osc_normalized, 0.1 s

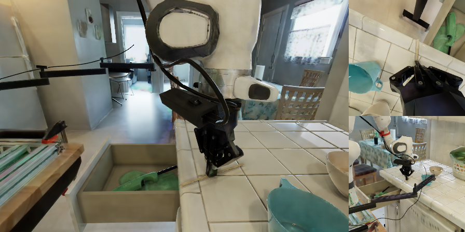R 513 72 20, -2 -3 -100, -41 91 -2, 4. Camera 424 -229 263, 2 93 -36, 100 -1 1

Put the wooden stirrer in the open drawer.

[-0.124, 0.113, 0.028, 0.005, -0.004, 0.014, 1.00]
